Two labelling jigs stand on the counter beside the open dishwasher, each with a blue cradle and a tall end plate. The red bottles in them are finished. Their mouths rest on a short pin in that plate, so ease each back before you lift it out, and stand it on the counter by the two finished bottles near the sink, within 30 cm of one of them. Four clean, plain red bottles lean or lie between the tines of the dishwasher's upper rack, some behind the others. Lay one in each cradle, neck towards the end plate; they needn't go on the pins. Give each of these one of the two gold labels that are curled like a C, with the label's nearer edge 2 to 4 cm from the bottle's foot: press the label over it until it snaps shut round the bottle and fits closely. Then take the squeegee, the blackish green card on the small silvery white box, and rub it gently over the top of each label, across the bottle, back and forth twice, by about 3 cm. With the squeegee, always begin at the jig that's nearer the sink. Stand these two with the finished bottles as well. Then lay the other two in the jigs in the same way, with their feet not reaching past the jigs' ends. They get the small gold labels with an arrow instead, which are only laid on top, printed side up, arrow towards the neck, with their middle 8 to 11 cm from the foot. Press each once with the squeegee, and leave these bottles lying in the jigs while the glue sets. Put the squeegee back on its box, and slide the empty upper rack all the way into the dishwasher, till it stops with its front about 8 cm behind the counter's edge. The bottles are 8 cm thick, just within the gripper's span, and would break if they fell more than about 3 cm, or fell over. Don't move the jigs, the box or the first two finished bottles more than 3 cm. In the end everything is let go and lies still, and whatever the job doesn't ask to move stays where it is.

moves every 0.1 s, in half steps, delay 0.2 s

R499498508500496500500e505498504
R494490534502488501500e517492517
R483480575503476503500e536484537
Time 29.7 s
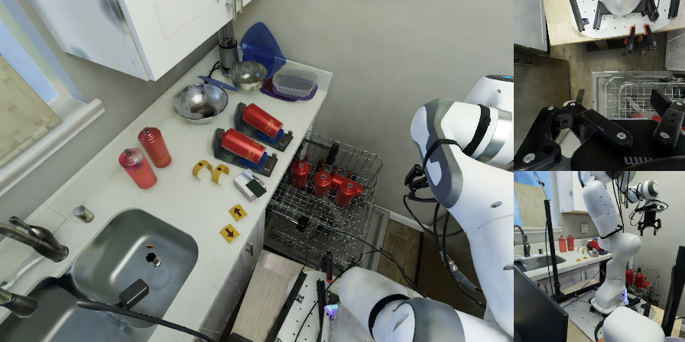C556 R619655329501597474412514546088e564580241

R468468627507458505500e556474563
R445460678508444507500e573468597
R417460719509432510500e579468632
R382466751508422512500e576472664
R406478691503442510500e554482637
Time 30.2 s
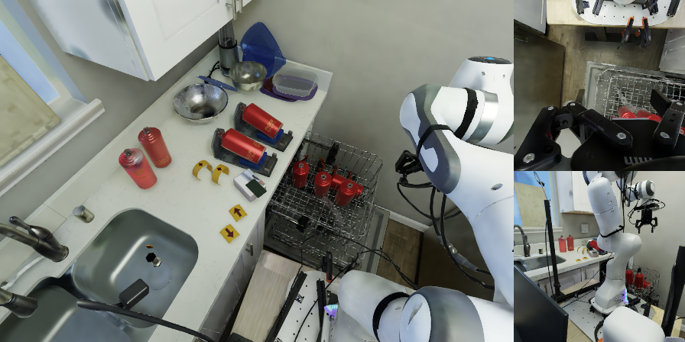C556 R614651344505598479405511528088e569578247

R377486700503436510500e540492658
R338494713504426512500e522506672
R367494668505442510500e511508636
R320504681505434510500e494522655
R276518684506426513500e470538668
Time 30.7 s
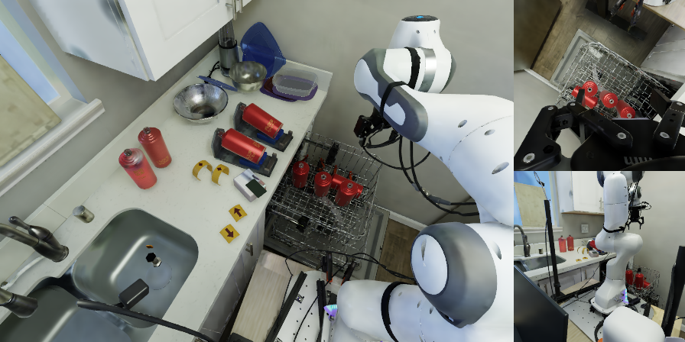C556 R590647380508599486401506486088e578576270

R321514645505440510500e472534633
R278528640505436510500e452550642
R246540628507428511500e426564641
R304528598505444510500e438554609
R275540583505442510500e420568607
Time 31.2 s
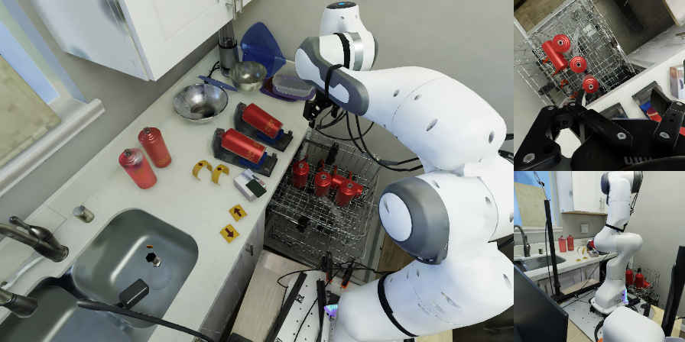C556 R553651405507600493415502448088e573580293

R264546566505440510500e408576598
R246552553507436511500e398586590
R253556534505440508500e396588579
R294550522506452507500e407580562
R361534519504466506500e433562543
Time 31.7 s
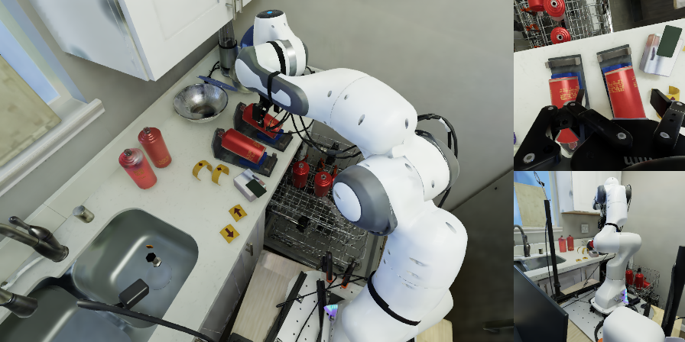C556 R513658415503600497438500422088e561589308

R428516522503480503500e462542528
R473500526503490503500
R495494524503494503500
R500494517
R498496510
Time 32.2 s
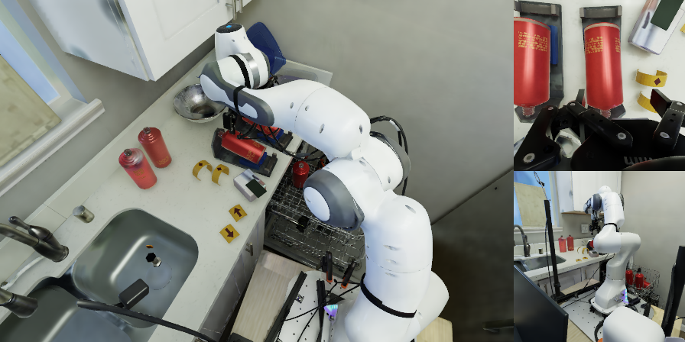C556 R486666416501600500455500410088e550599315

R497500508
R498502506
R497502503
hold
hold
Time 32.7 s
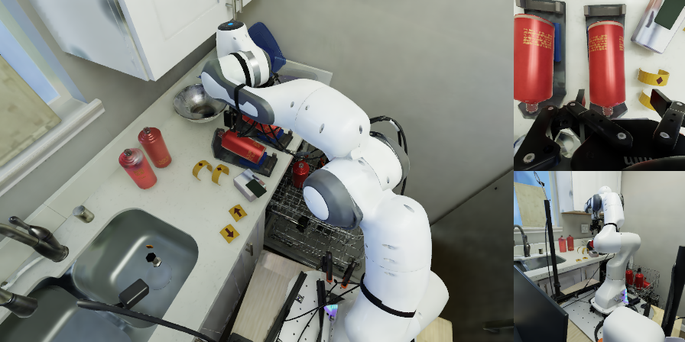C556 R486665418500600501457501410088e549599316

hold
hold
hold
hold
hold
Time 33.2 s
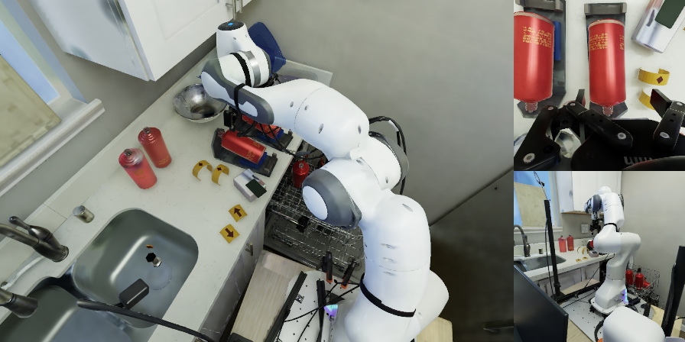C556 R486665418500600500457500410088e549600316

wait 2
R493528506
R483556511499498497500
R477578515
R471592521499496497500
R469596525
R471590528501496496500
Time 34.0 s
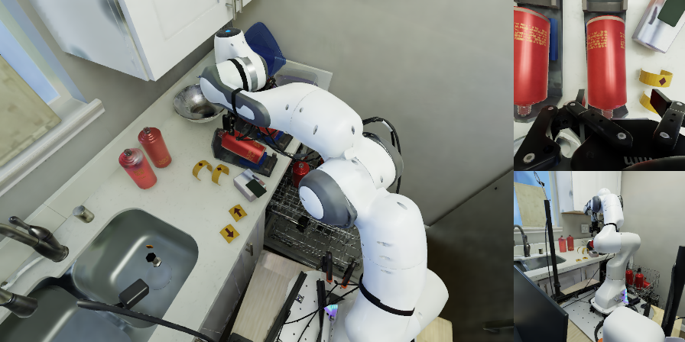C556 R484672418501600499458499409088e548602318

R473580526
R476568525
R483546522
R488538521
R490530520
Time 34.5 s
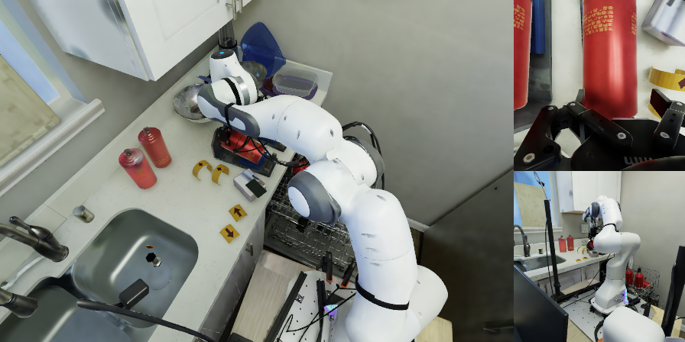C556 R479687420502600497459498409088e544609322

R492530516503498497500
R493524512
R493524512
R494522511
R494522511
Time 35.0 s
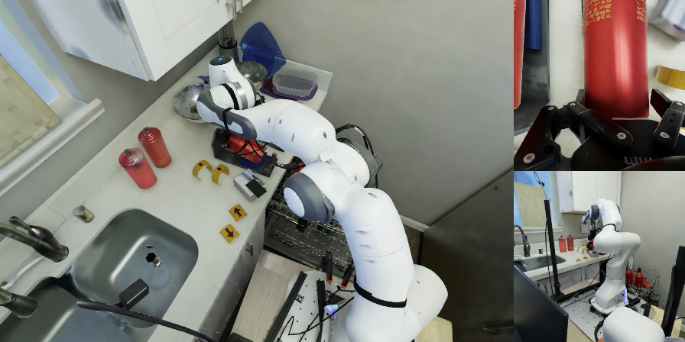C556 R478693422502600497460498408088e542613324

R494522511
R494524511
R494520511
R497516509
R497510508
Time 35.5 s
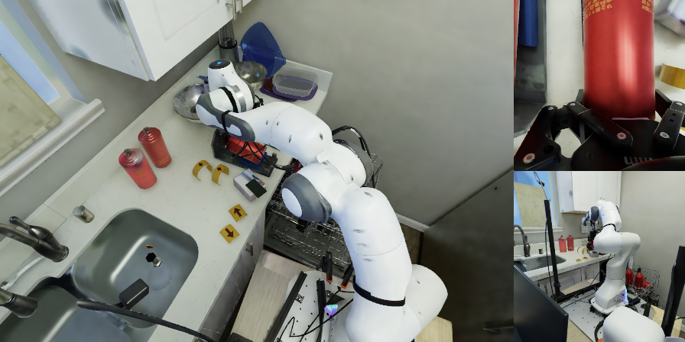C556 R476697422502600497460498408088e541616325

R499506508
R500506506
R500506506
R500506506
R500506506
R500506504
R501504503
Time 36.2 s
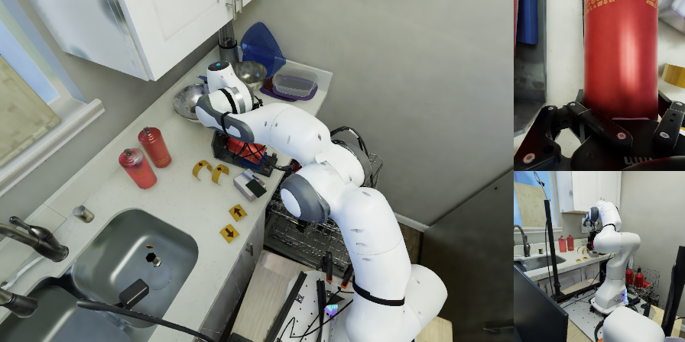C556 R476698423503600498461499408088e540616325

R500504500
R500504500
R500504500
R500504500
hold
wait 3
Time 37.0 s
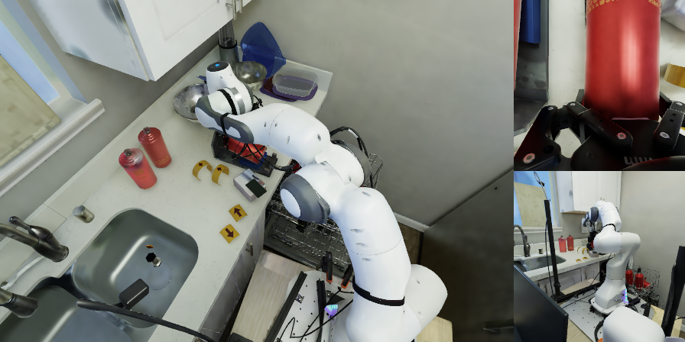C556 R476698423503600499461501408088e540616325

hold
R500504500498500499472
R500504500498500499472
R500504500498500499475
R501504498498500499475
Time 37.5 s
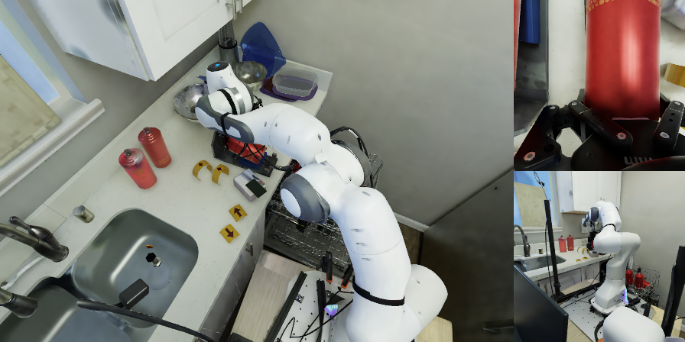C556 R476698423503600499460500408085e540616326

R501504498499500497475
R501504496
R508504495
R516504491
R524502487
R532502484
R534496483
R537488482
R539474480
R537458480
R536434477506498513490
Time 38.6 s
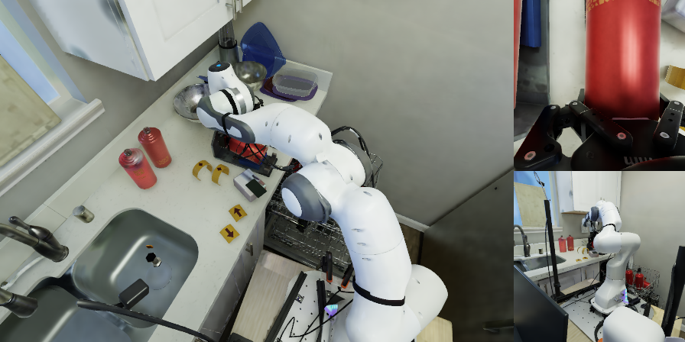C556 R478699423504600499460500409084e541615325

R537414475513498524490
R536404471516496538490
R539402463519496547490
R545408455520494550490
R548416450522494551490
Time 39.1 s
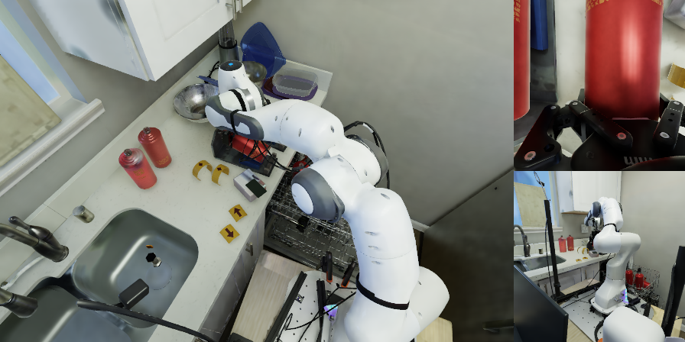C556 R480695425493600504458501409084e547607322

R552422445524496551490
R554426445526496550490
R558430447527496548490
R562434448529496549490
R560434452528498545490
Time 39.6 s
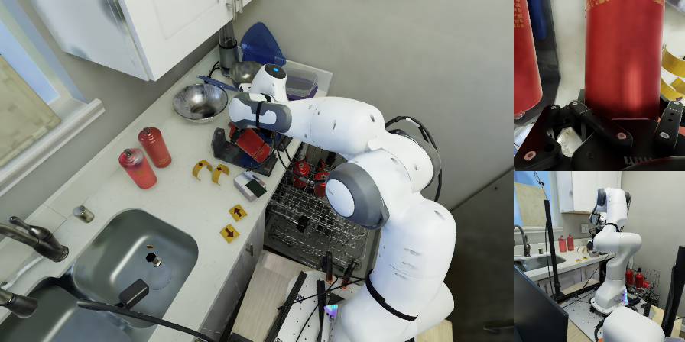C556 R483685423459590516459497409084e560592312

R561434456529498543490
R550412463524498528490
R539390470520498516490
R524400475514498507490
R510414474511498506490
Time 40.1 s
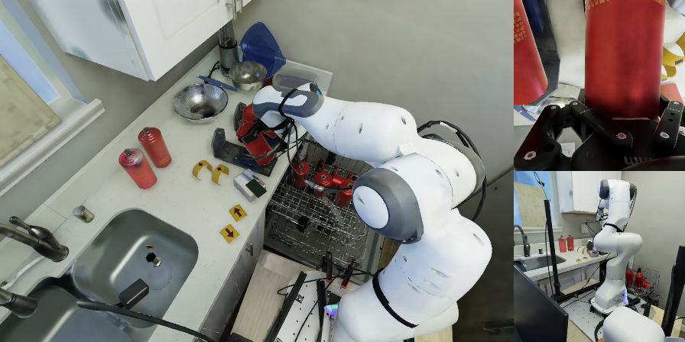C556 R490678420436573525459496409084e567585303

R507436470507496505490
R509454471505496504490
R509458476505496504490
R508458477505496504490
R508456479505496504490
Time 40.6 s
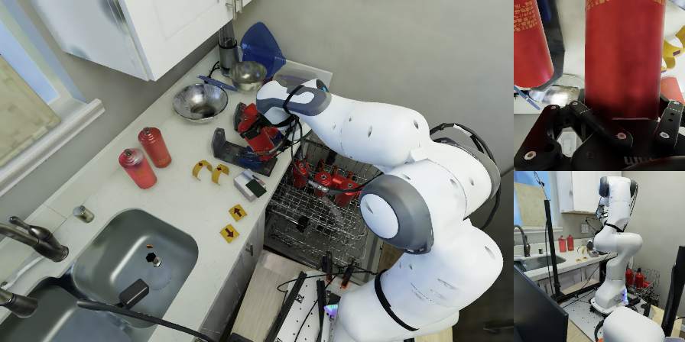C556 R491672419436571528458499409084e568583299

R506460483
R506472489
R504486495
hold
R500506504
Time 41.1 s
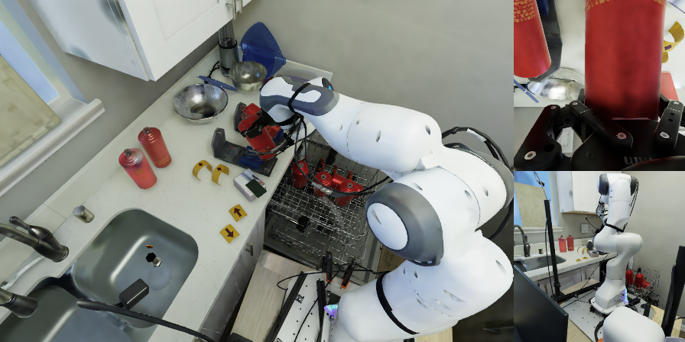C556 R492667416434569529460500408084e569581294

R497508508
R497504508
R495504509
R493504508
R493502508
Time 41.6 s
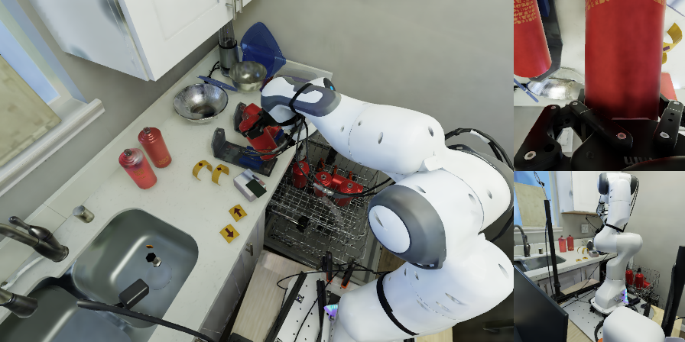C556 R493666415434569529460500408084e569580293

R493502508
R493500508
R493498508
R495496507
R498498506
hold
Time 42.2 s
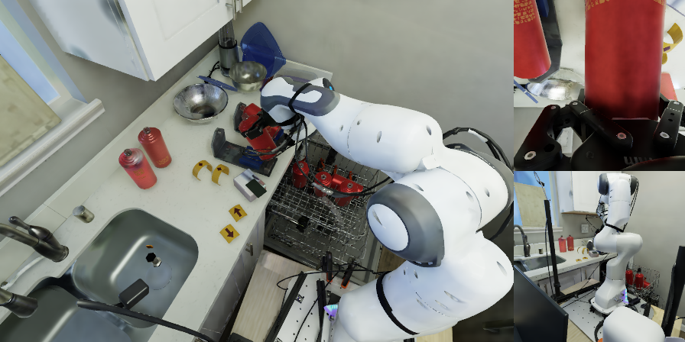C556 R493667416434569529460500408084e569581294

hold
hold
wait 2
R466462505508506512490
R434424510516512525490
R403394515523516536490
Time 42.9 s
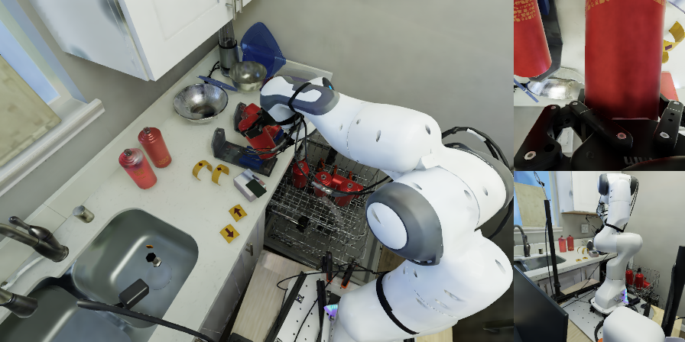C556 R492666416433569529460500408084e569581294

R387382516526520539490
R394404514522520532490
R405428516519518524490
R413452521515516518490
R440476525508512512490
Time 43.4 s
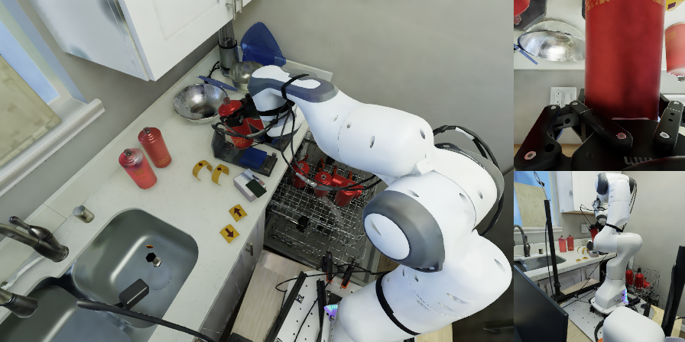C556 R474649419423548543452501412084e566581293

R438488530507512509490
R431492536507514509490
R420490537509516510490
R408492534507516509490
R403496537505516508490
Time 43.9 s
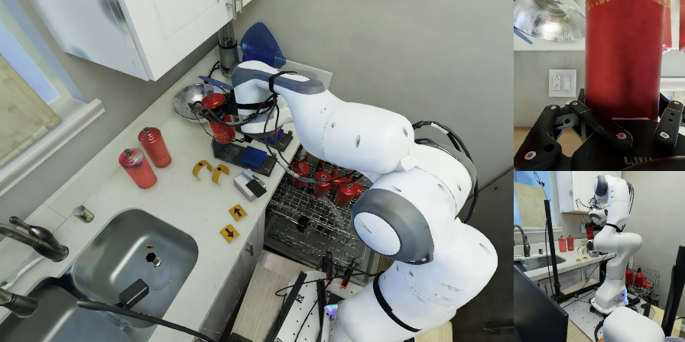C556 R460643421422538550446501416084e562584298

R403498539506516507490
R426500539504514506490
R427506541505514504490
R426510543505514504490
R419512545505516504490
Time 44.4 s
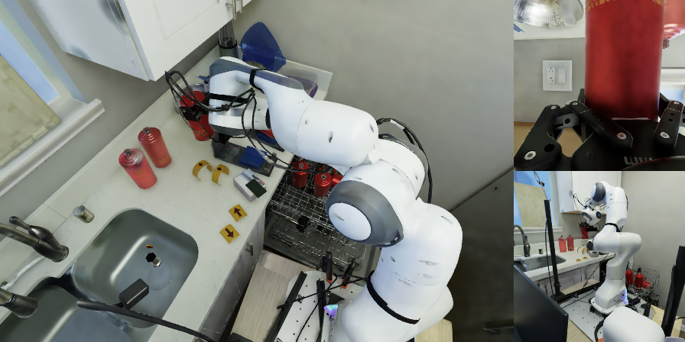C556 R443642424424532556441501419084e553591306

R421528541505514504490
R429544538505512504490
R449564534504510501490
R467576531503508499490
R481584527503506499490
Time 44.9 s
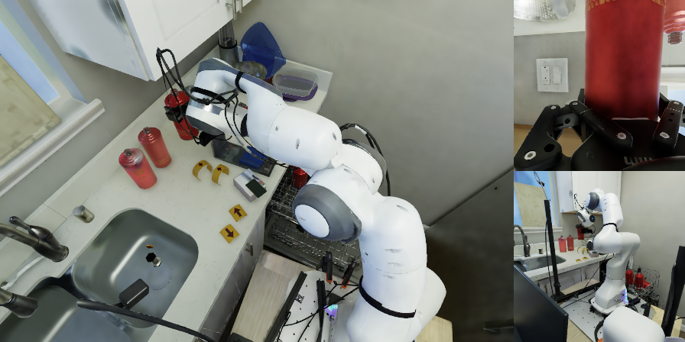C556 R430645427425527561437500422084e542600311

R491588524
R497592520
R500588517
R502568511e469520491
R504558508e471516487
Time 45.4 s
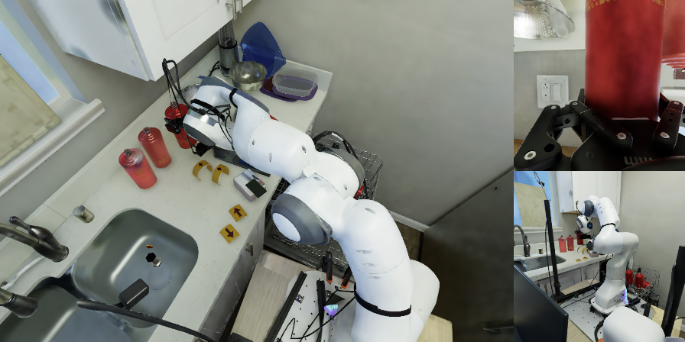C556 R424663430428527563434501425084e532609313

R505550504
R507546498
R511546500495502502490
R516540504495502502490
R516536504e489502490
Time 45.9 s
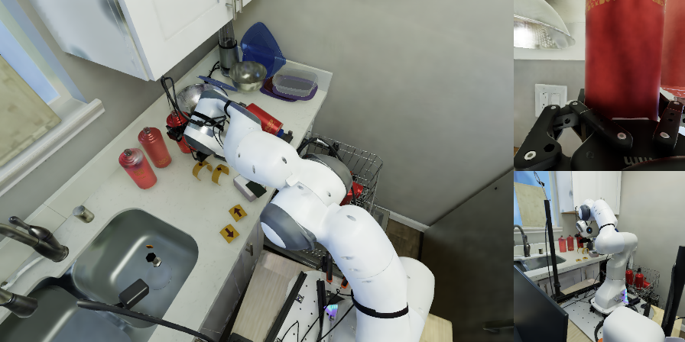C556 R423672432428526564434503425084e527613311

R516532502e488502487
R513530499
R512532496494502504490
R514534497494502504490
R519532501494502504490
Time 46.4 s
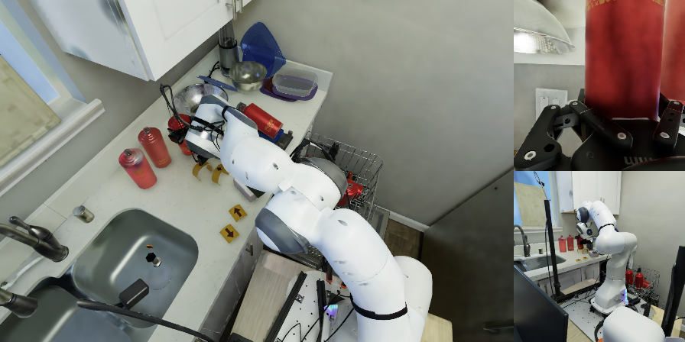C556 R423676432428526564434504425084e525615311

R521526501495502502490
R519520501
R517516500
R517514500
R517514500
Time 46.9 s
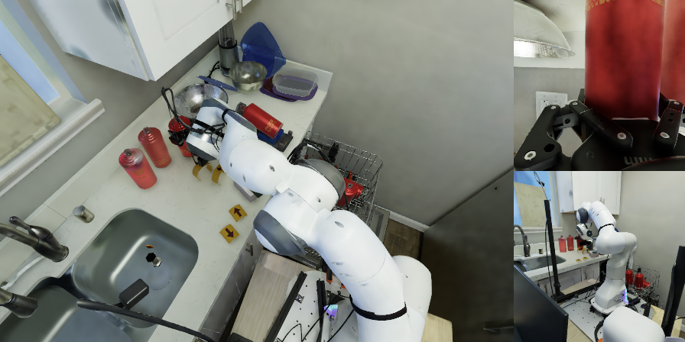C556 R423679432428525564434503425084e524616310

R515512499
R511508498
R510506495
R508506495
R508506495
R506506496
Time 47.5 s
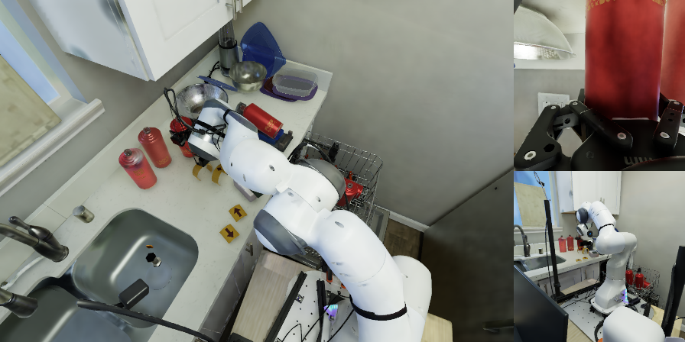C556 R424680433428525564434502425084e524616310

R504506495
R501506496
R501506498
R499504497
R499504497
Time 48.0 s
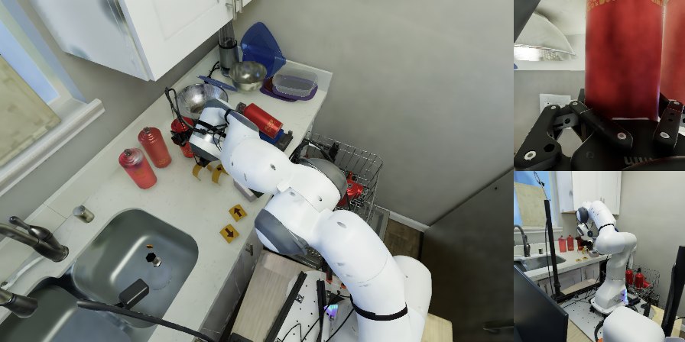C556 R425680432428526564434501425084e525615310

R499504497
R499504497
R499504497
R499504497
R499504497
R500504500
R500504500
R502504501
R500504500
R500504500499500497514
hold
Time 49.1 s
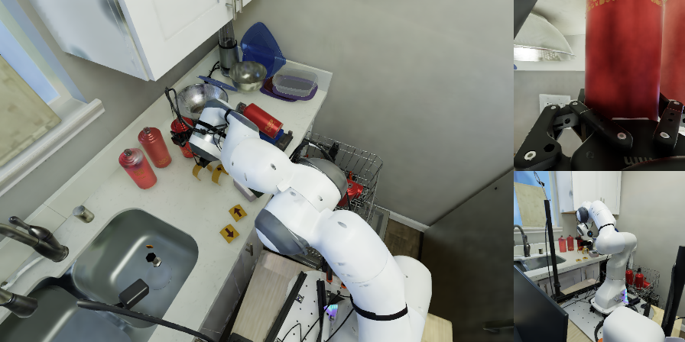C556 R425680432428526564434500425084e525615310

hold
hold
R512484496
R526476486
R536458477
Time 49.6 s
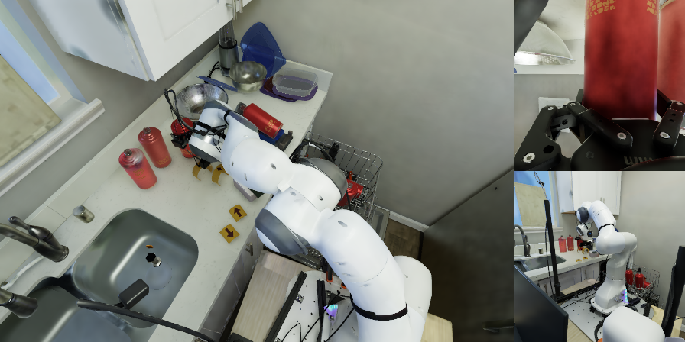C556 R425682431428528564434501425088e525614310

R543442469e524432453
R538398465e531422445
R534364466
R530340466
R533332469
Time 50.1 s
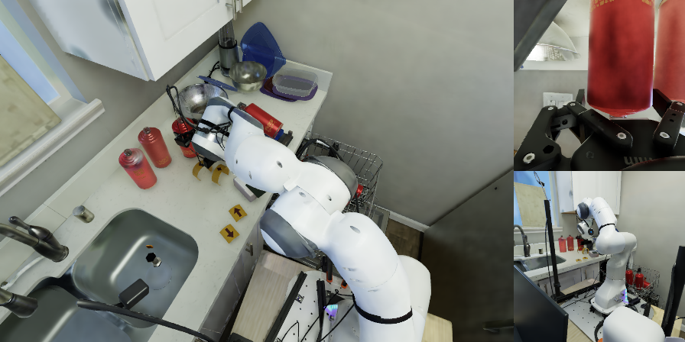C556 R429678429429529564433502426088e527609307

R528378476
R518430481
R509476486
R503500491
R500504496
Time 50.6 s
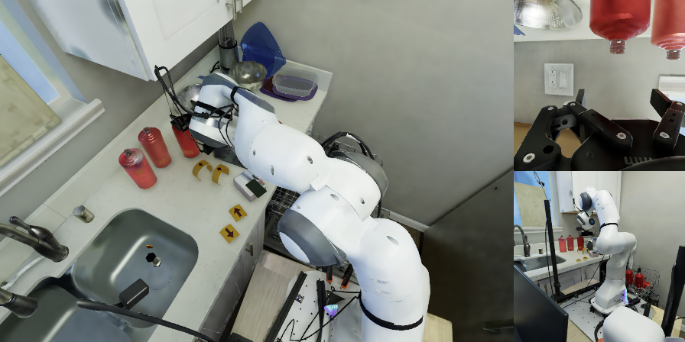C556 R434651425428527565434503425088e535597300

R499496497
R496490499
R496490499
R498490499
R500492500
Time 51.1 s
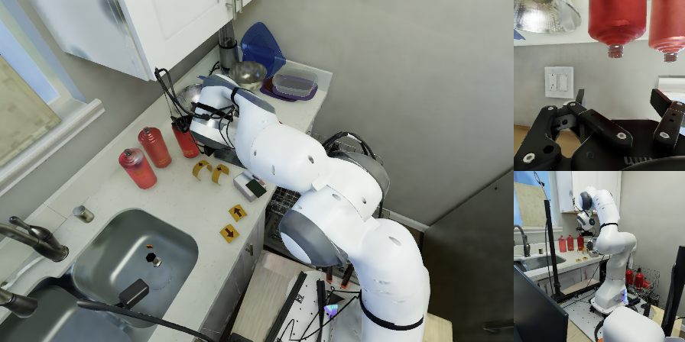C556 R434653424428528564434501425088e536597300

R501494503
hold
hold
hold
hold
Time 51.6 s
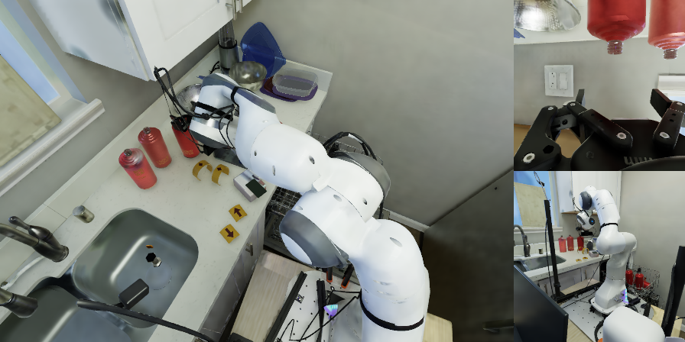C556 R434652424428527564433501425088e536596300

hold
hold
R498502499e500500500
R496500500502498501500e499502502
R490496503502494501500e499504504
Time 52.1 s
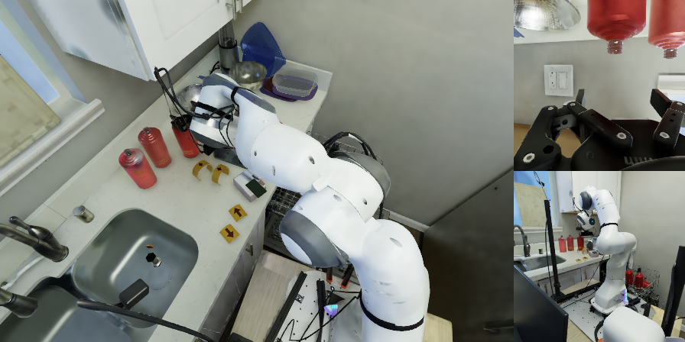C556 R434651424428527564434501425088e536596300

R483492505504492501500e499506508
R478488507504490501500e498508512
R473488509506488502500e498510516
R466486511506484502500e498514523
R460484515506482502500e498518529
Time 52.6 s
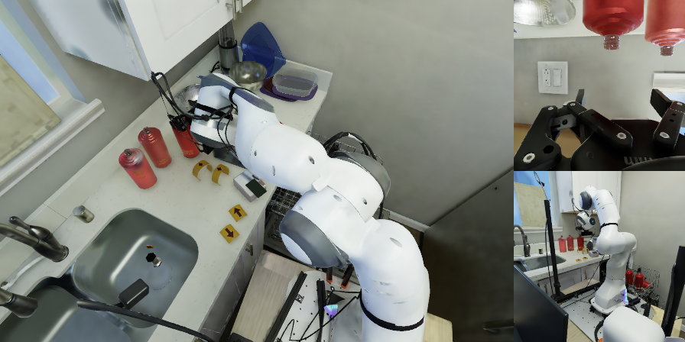C556 R432650423425525561437502422088e536596300

R455482518505480504500e496522533
R450480520503478503500e494528538
R446482518503476503500e493532542
R442484517504474501500e493536547
R443486515502472501500e495538549
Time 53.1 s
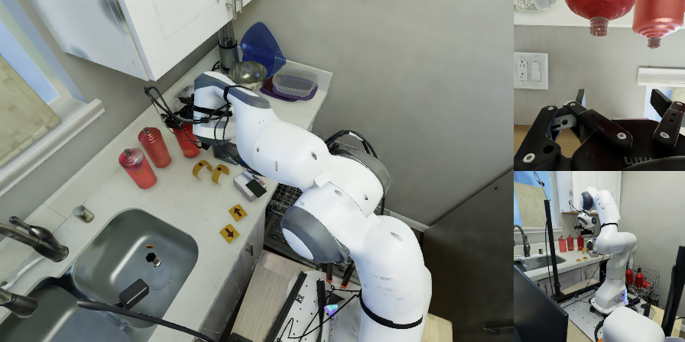C556 R425647422417523550449504414088e537597302

R446486514500472500500e496540552
R448488513498470499500e497542554
R455490513497470497500e499544555
R461494513495470496500e502544558
R470498512494472493500e506546560
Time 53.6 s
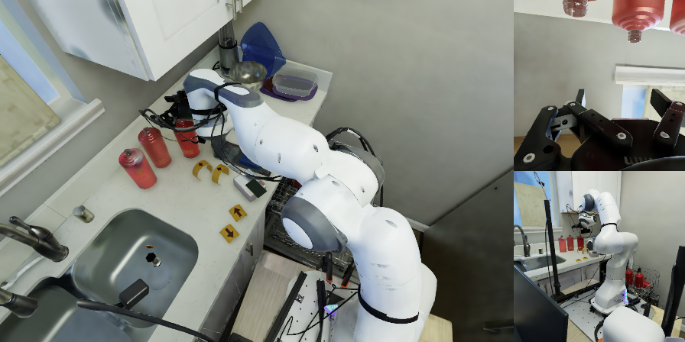C556 R415645418408526530470505405088e537600307

R478502513493472491500e508546560
R490504515492474488500e512548560
R502506522490476486500e514548561
R516510527491480484500e518548562
R528512534490482481500e520548561
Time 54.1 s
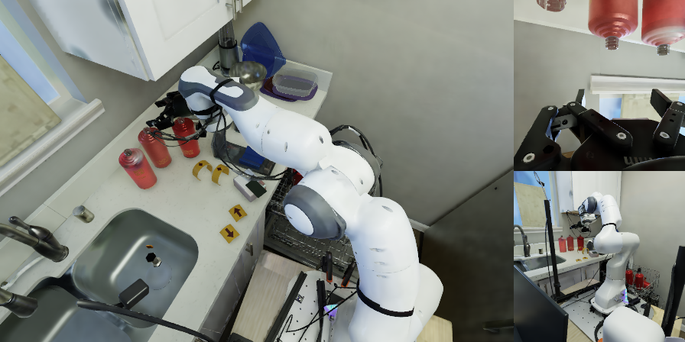C556 R411648412408538508492502400088e539604314

R540514541489486479500e523550560
R554516550489490477500e525550558
R567516561490496475500e528548557
R579516570491502473500e530548556
R592514579491506471500e533548555
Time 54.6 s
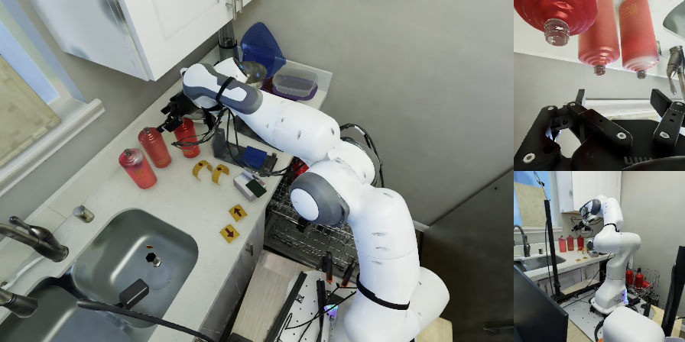C556 R418655410418557492506495400088e544608321

R602512587493510472500e534546553
R614510595493516472500e537546550
R623508601495520473500e538544548
R629506605495524473500e538544546
R637502608496528475500e538542542
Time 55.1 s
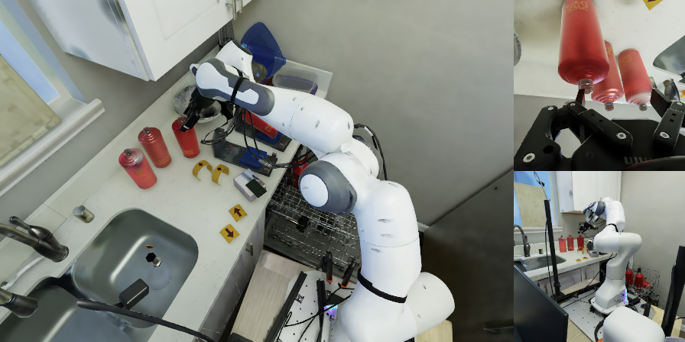C556 R437663418437577490502489401088e549613328

R643498610498532476500e539540540
R644496611499534478500e537538537
R648492608501536479500e538538535
R647490605501538481500e535536532
R644488600502538484500e534536530
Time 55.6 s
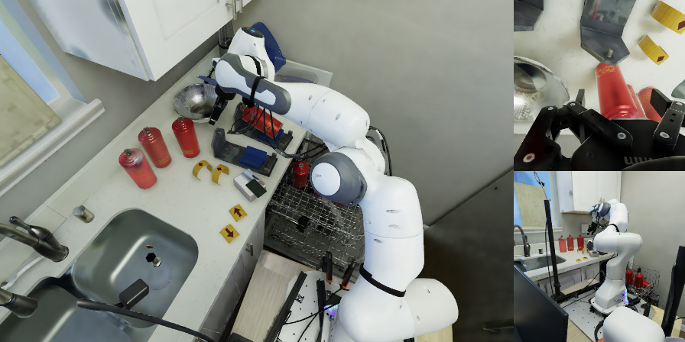C556 R463669431458591497485490402088e556616333

R638486594502538488500e533534527
R632484587502538490500e531532524
R624484580503536492500e528530523
R614482572502532494500e525530520
R598482564503530497500e523528519
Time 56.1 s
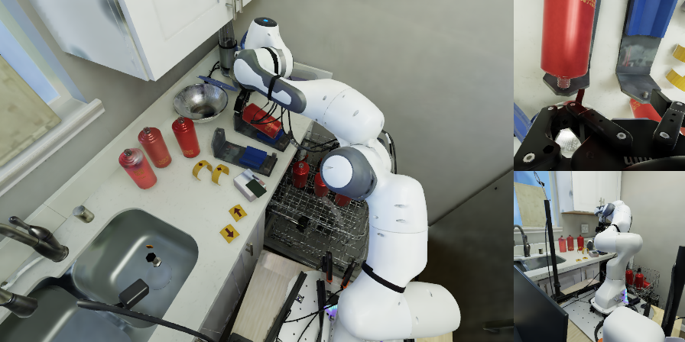C556 R489670444476597506464497407088e562618336

R584482557502526501500e519526518
R567484550502522505500e516524514
R549486541501516509500e512520513
R534486536502512511500e511518510
R523486530502508511500
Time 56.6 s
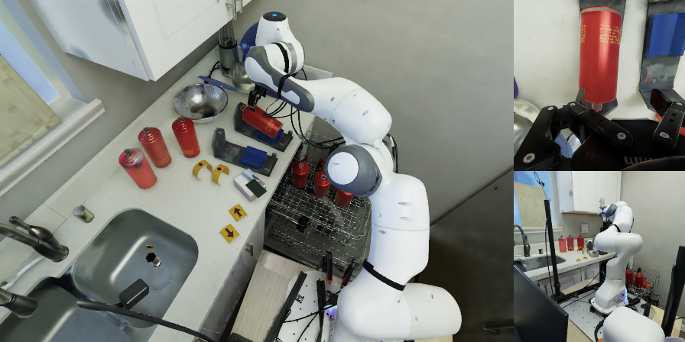C556 R504669450487599509452502412088e565620337

R519486528502508511500
R517486528502506511500
R517486528502506511500
R516488525502506511500
R510492519501504509500
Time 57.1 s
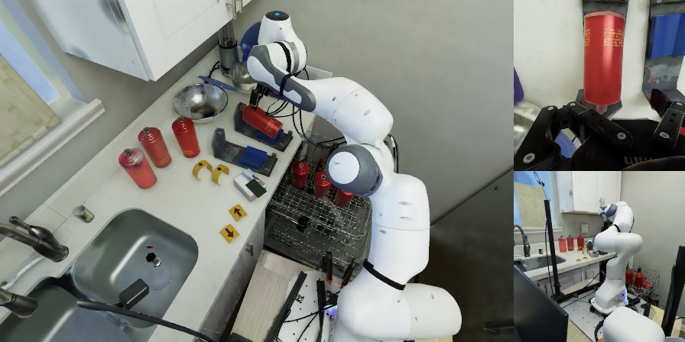C556 R506669451487599510450502413088e565620338

R502496511
R493498506
R489500500
R490500498
R492498499
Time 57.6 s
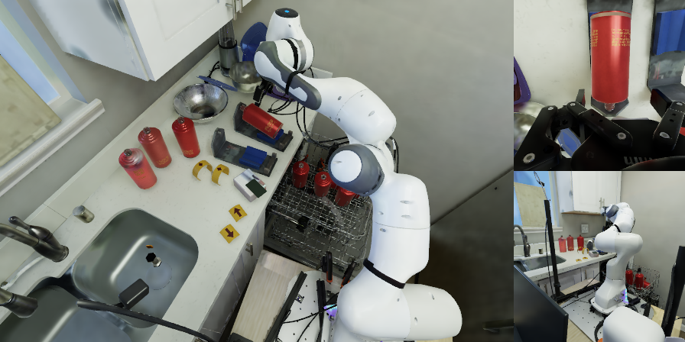C556 R509668454482598511447500415088e567622339

R496498500
hold
R504500501
R506502502
R504502501
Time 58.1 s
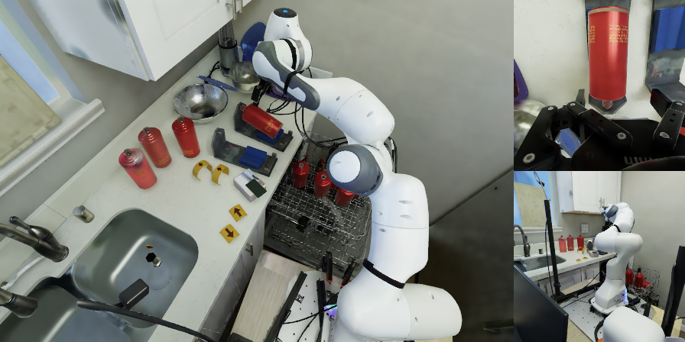C556 R507667454482598511448500415088e566622339

hold
hold
hold
hold
hold
hold
